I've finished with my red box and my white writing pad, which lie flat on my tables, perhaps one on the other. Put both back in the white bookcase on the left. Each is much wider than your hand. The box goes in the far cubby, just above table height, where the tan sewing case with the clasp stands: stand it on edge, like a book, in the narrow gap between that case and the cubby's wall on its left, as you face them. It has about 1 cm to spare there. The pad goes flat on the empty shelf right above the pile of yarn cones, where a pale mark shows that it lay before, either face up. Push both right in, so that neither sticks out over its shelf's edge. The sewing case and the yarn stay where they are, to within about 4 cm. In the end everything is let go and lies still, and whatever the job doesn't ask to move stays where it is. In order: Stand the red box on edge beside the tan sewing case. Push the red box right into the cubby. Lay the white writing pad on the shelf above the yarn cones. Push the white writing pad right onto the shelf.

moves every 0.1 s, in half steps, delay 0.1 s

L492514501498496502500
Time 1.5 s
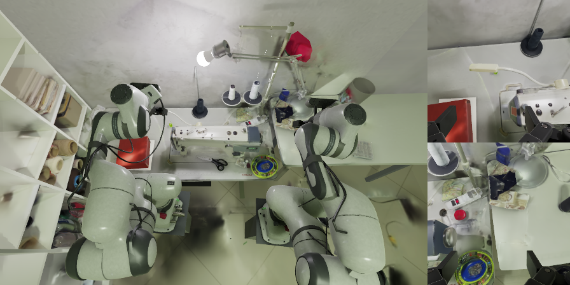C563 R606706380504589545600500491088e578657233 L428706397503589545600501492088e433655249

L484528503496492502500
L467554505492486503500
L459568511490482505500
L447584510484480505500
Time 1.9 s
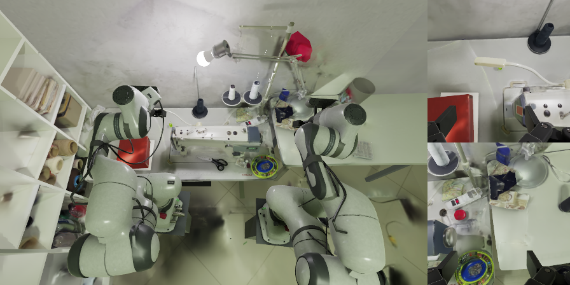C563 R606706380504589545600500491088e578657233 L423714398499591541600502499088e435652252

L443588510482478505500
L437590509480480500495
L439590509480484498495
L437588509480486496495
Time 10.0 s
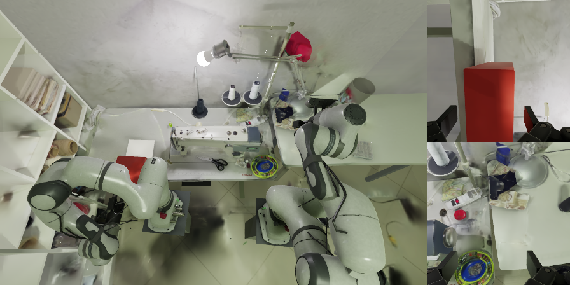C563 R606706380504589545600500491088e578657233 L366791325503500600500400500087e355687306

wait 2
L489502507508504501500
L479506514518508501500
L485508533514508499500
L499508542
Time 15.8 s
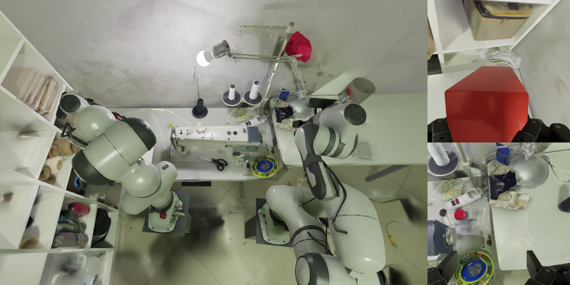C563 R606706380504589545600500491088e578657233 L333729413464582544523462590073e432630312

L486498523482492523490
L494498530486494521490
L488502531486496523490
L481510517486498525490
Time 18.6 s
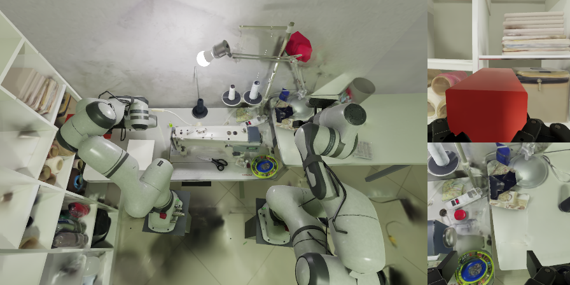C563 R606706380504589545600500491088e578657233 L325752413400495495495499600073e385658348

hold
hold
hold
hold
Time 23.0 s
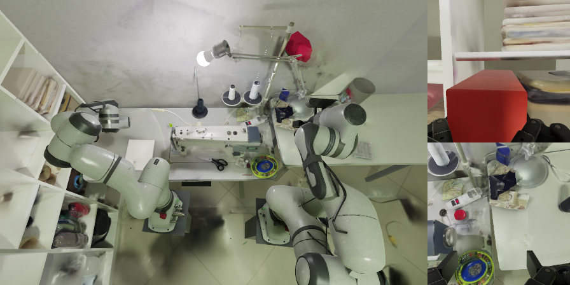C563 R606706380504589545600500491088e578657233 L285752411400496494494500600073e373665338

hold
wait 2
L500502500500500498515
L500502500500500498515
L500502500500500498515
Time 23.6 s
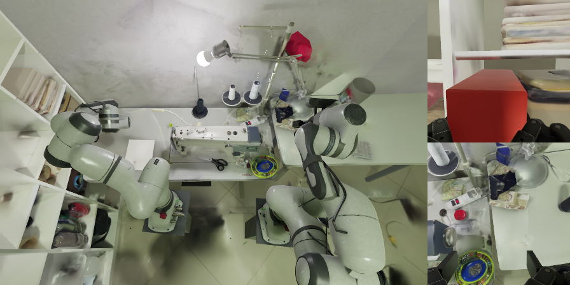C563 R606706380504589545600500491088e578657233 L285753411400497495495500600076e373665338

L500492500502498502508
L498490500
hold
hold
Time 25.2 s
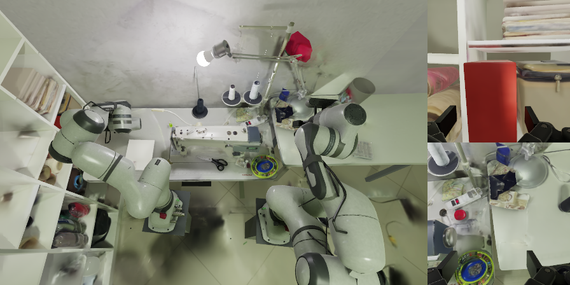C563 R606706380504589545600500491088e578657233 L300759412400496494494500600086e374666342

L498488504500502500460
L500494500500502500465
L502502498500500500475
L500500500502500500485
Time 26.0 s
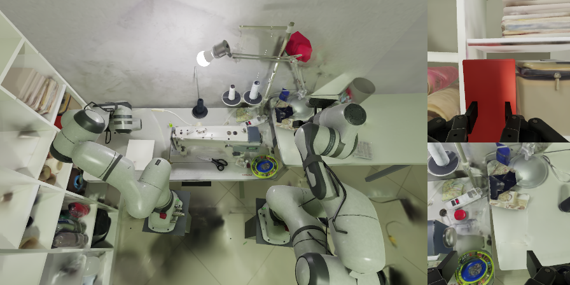C563 R606706380504589545600500491088e578657233 L300759412400495494494501600039e373668343

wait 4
L486504499
L474508498
L456508497
L448506498
L446502500e479514482
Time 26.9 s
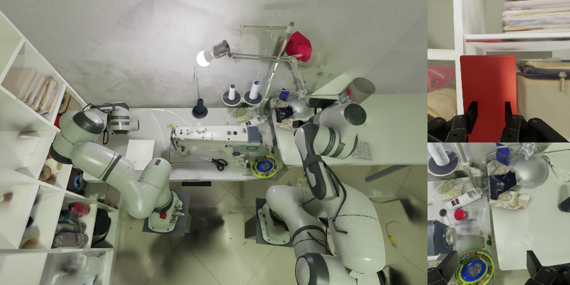C563 R606706380504589545600500491088e578657233 L294760412400495494494500600039e372669342

L452502498e481514482
L462502497
L480500500
L484498503
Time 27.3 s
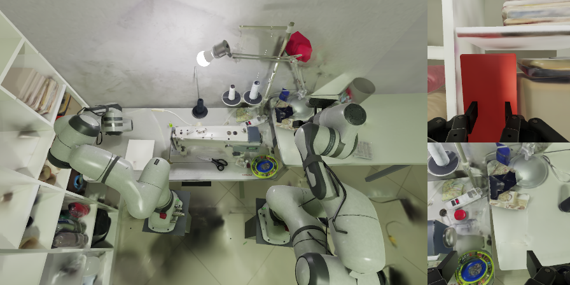C563 R606706380504589545600500491088e578657233 L285760411400495494494500600039e369671340

L482500501
L478500498
L480500498
L484500499e489508487
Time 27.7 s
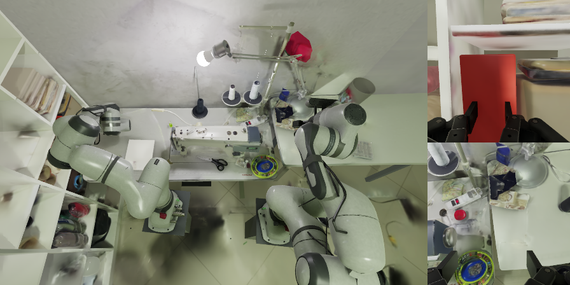C563 R606706380504589545600500491088e578657233 L282760411400495494494500600039e368672339

L482500501e489510487
L482500499
L488500499
hold
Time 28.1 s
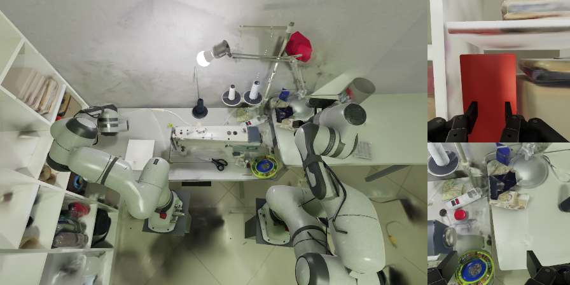C563 R606706380504589545600500491088e578657233 L279760411400495494494500600039e367673338

hold
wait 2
L514498499
L530494498
L554490496
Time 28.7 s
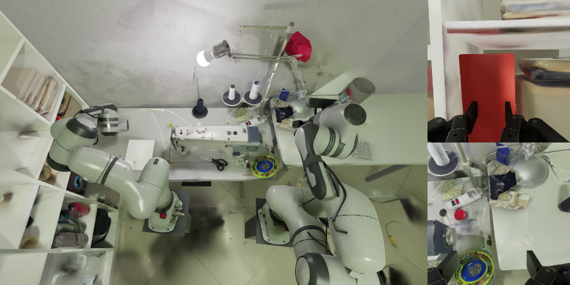C563 R606706380504589545600500491088e578657233 L280760411400495494494501600039e367673338

L567484493
L556474476496502496500
L539464461491502491500
L525448440485502485506
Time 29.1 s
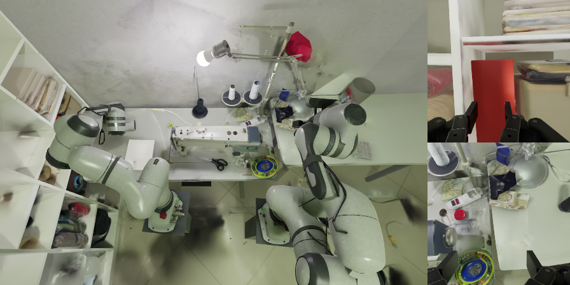C563 R606706380504589545600500491088e578657233 L292757409400496495495503600039e371666337

L523440434481504480506
L526432428480506478508
L524428424480508474505
L527436436484508475508
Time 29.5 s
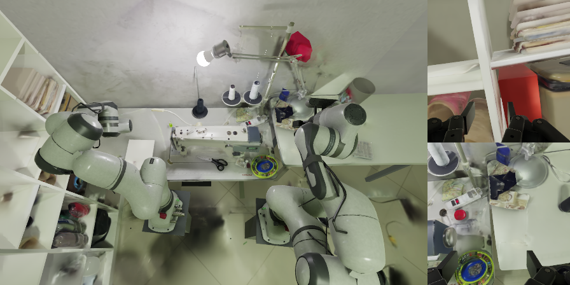C563 R606706380504589545600500491088e578657233 L296745396400509498500517599048e387647326

L532442448486506475505
L545456469492506473509
L554460480498506472506
L561470491504506472510
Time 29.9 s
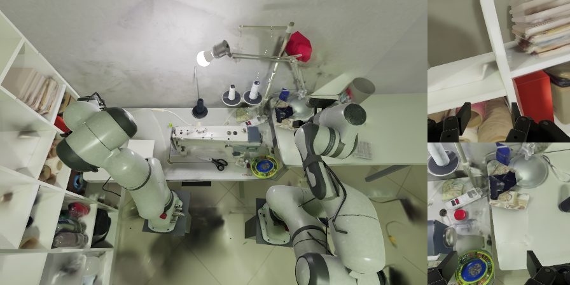C563 R606706380504589545600500491088e578657233 L303734388404528503510523597059e418633323

L562480497506502472505
L567496511510502469510
L573500522515500467506e561504487
L578510528519500467510e546502482
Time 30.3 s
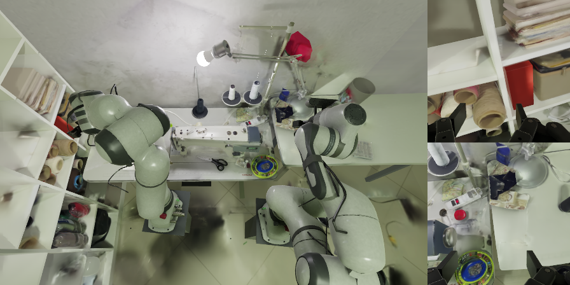C563 R606706380504589545600500491088e578657233 L316730391412547509517514598070e441632326

L578520530519498467505
L576530534519498467510
L573532536519496467505
L573540536519496467508
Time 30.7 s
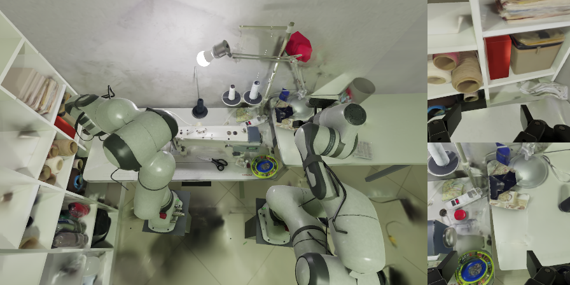C563 R606706380504589545600500491088e578657233 L332734399426565517518495598081e447632322

L574546534517496465500
L570552532515496463505
L568554529513494463500
L568560525511494463500
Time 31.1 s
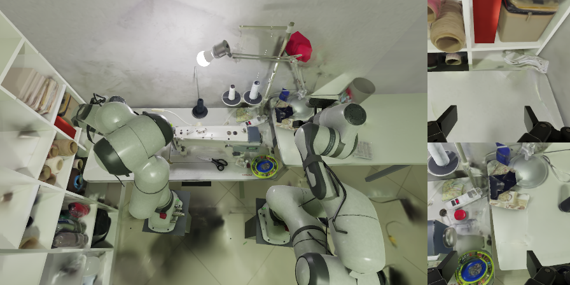C563 R606706380504589545600500491088e578657233 L347743407443579524511479597087e442631318

L568562523507496462500
L567568517503498460500
L565572513499496460500
L566578503491496461500
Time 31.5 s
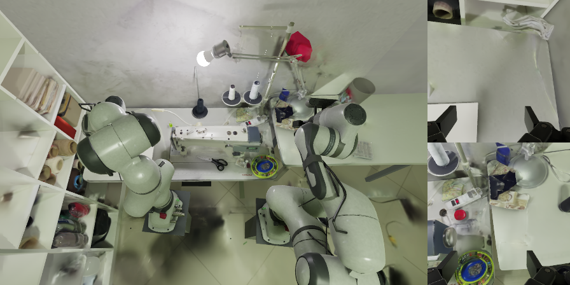C563 R606706380504589545600500491088e578657233 L361757412466590526501473596087e432630319

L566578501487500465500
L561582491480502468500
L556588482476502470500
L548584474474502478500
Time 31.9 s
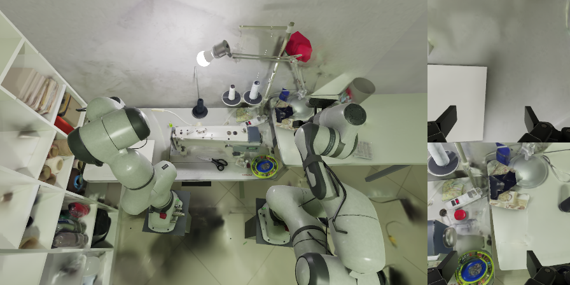C563 R606706380504589545600500491088e578657233 L375774411489598515496484599087e423632326

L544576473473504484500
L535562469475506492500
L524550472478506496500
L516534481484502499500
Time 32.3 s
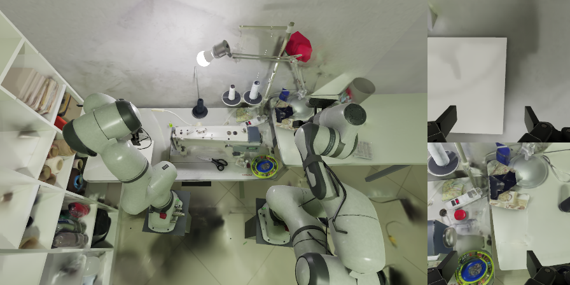C563 R606706380504589545600500491088e578657233 L384789405500600497500503600087e414637335

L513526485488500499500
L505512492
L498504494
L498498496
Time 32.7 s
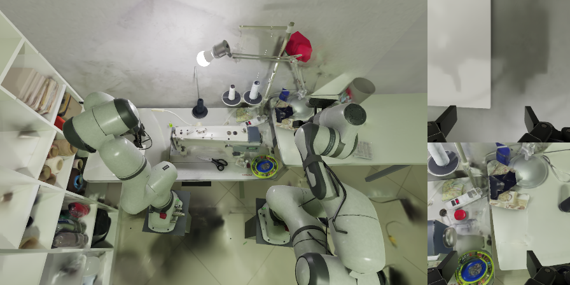C563 R606706380504589545600500491088e578657233 L386794403500600490501510600087e411639339

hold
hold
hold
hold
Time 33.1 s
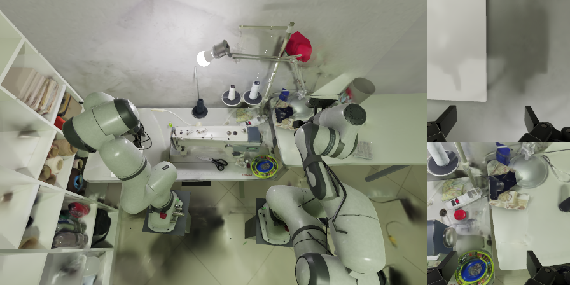C563 R606706380504589545600500491088e578657233 L385794402500600490500510600087e411639339

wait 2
L475502484
L450504470
L439506463
L446508470
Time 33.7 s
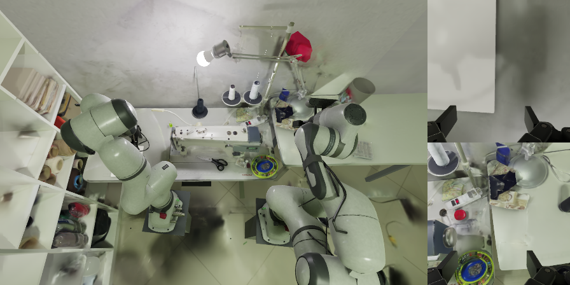C563 R606706380504589545600500491088e578657233 L379794398500599490500510599087e409639338

L460510477
L460510479
L463510483
L481516492
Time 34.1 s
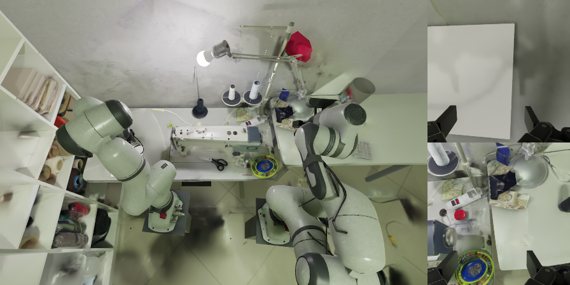C563 R606706380504589545600500491088e578657233 L370795393500599490500510599087e406639336

L492524499
L498526502
L494520502
L494516502
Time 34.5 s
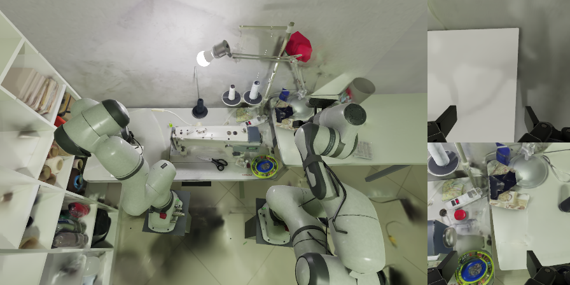C563 R606706380504589545600500491088e578657233 L369799392500599490500510599087e403641337

L496512502
L498514504
L496514502
L498516502
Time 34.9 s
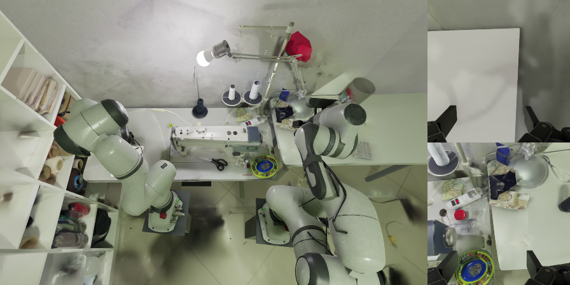C563 R606706380504589545600500491088e578657233 L369801391500599490500510599087e402642339

L498512502
L498506504
L498506504
L498506504
L498506504
L498506502
L500506502
L500506502
L500506502
L500506502
L500506502
L500506502
L500506502
L500500502
L500494502
L499496488
L500496472500502500500
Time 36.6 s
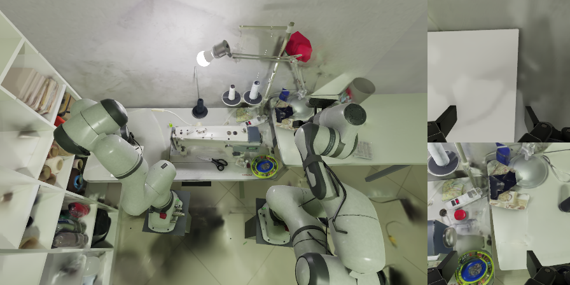C563 R606706380504589545600500491088e578657233 L368802392500599490500510599088e401642339

L502496454502504500500
L502496446502506500500
L502496444500508500500
L500496444498506500500
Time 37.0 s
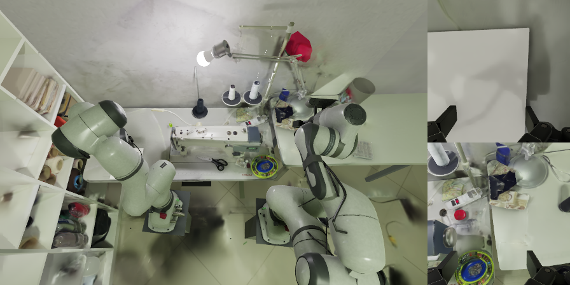C563 R606706380504589545600500491088e578657233 L368802383500600491503509599088e402641335

L500498446500506500500
L501498442500508500500
L501498442500508500500
L498496444500506500500
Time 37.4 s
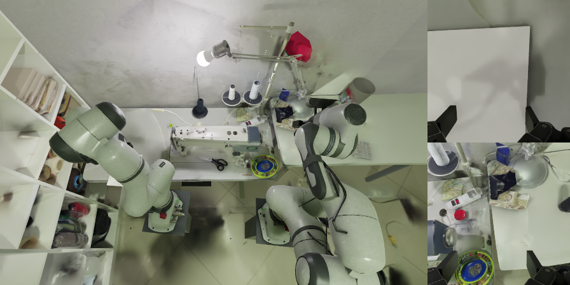C563 R606706380504589545600500491088e578657233 L368802372500600490508510599088e404638331

L481460466510504501495
L461426483520504500495
L452426474524502496486
L463460455525502492490
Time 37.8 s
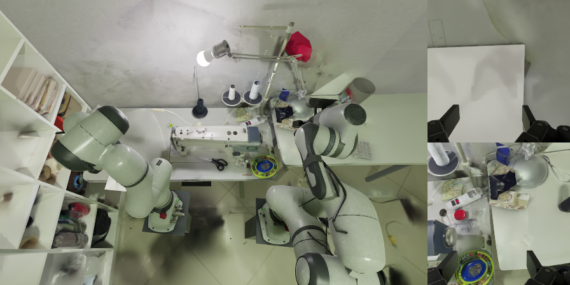C563 R606706380504589545600500491088e578657233 L362793366499600499511501599081e410634324

L462484451527502492493
L470488470518502497500
L477486466518502495492
L477488456523502494492
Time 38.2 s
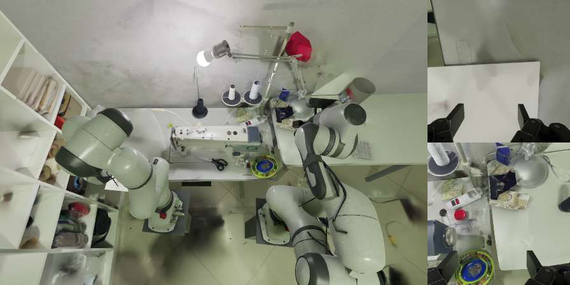C563 R606706380504589545600500491088e578657233 L355789358503599514511486598072e414632319

L467488435527500492493
L473492436529502492494
L476496444533502493494
L482502454527500494500
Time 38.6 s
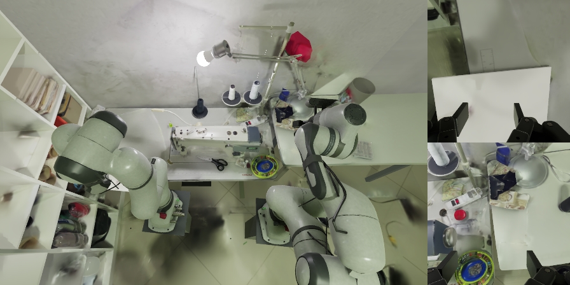C563 R606706380504589545600500491088e578657233 L350788346508595532510468594060e412632315

L485506457529502494500
L487504459535502493500
L486506447543500493495
L488510449541500493495
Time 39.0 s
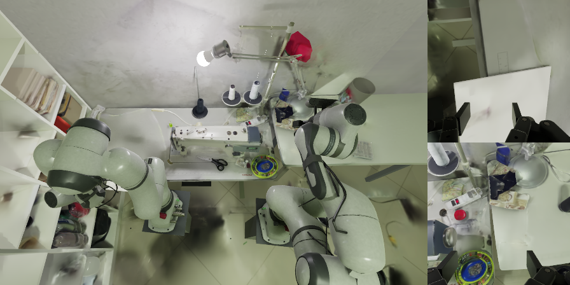C563 R606706380504589545600500491088e578657233 L347789335513584552508447584057e404635309

L494512471541502493500e428536474
L496512476541502495500e426542476
L498512476540500497500
L500510478540498497500
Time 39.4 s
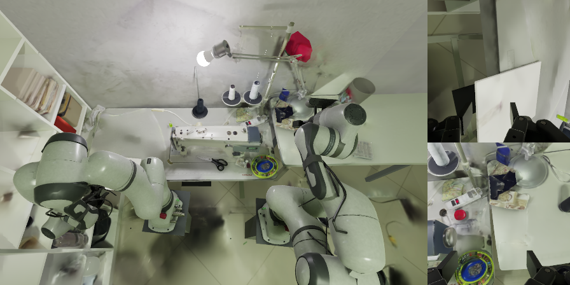C563 R606706380504589545600500491088e578657233 L347792327517565574505425566053e389643301

L503508482542498497500
L501510486540500497500
L505514492540500499500
L504512494540498499500
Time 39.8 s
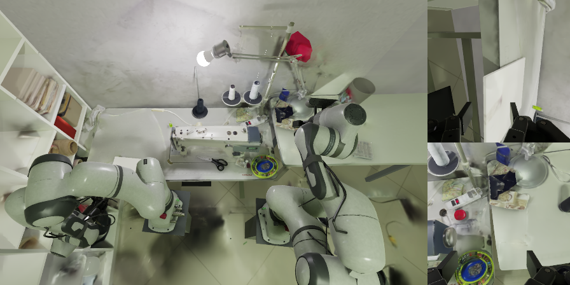C563 R606706380504589545600500491088e578657233 L349795324518541589502409542053e376656290

L506508496538498499500
L504506498532498501500
L500504502526500502500
L502502502524498502500
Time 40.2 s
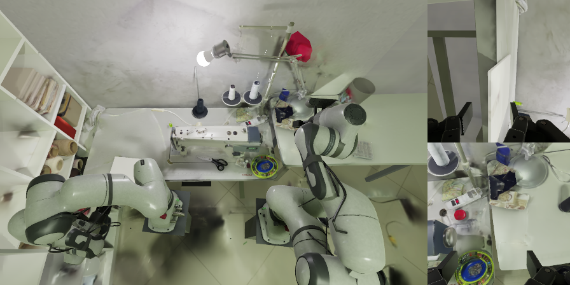C563 R606706380504589545600500491088e578657233 L351798323517518597500402518053e368671280

L504504500524498500500
L504504500526498500500
L500502500520498502500
L496498500510500503500
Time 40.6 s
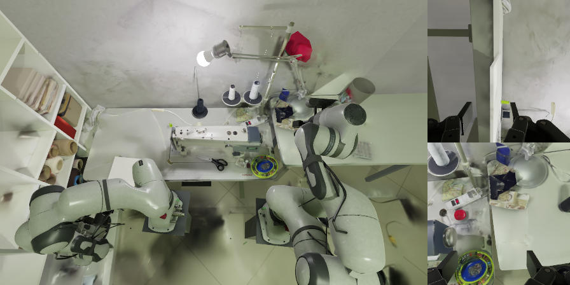C563 R606706380504589545600500491088e578657233 L353800323516502599499400502053e365681274

L494492500
L494488502
L496492502
L498494502
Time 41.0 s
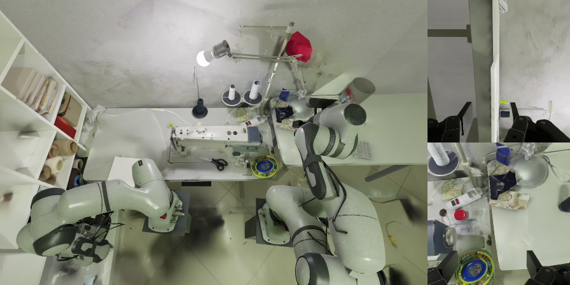C563 R606706380504589545600500491088e578657233 L352800323516500599499400500053e365684273

L498494502
L498496502
hold
hold
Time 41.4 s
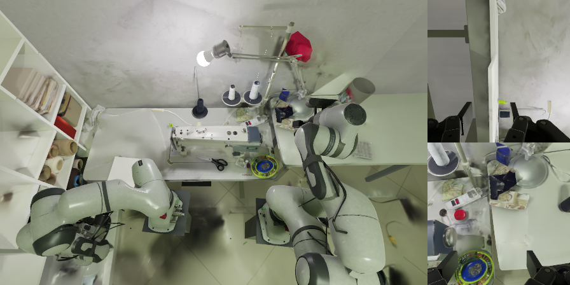C563 R606706380504589545600500491088e578657233 L352799323516500599500400500053e365683273

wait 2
L505500516500498500500
L508500531498496500500
L508500529
L504498522498500500478
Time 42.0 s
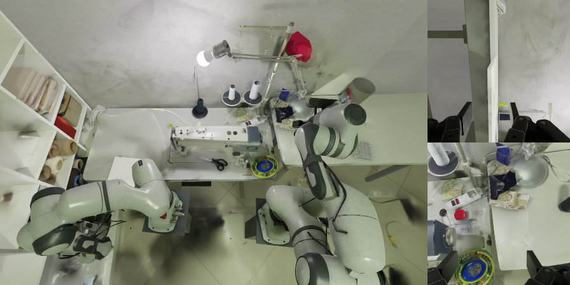C563 R606706380504589545600500491088e578657233 L353799327514500599500400500053e365683274

L501498518500500500478
L504500522500500500481
L504502520500500500492
L501500514
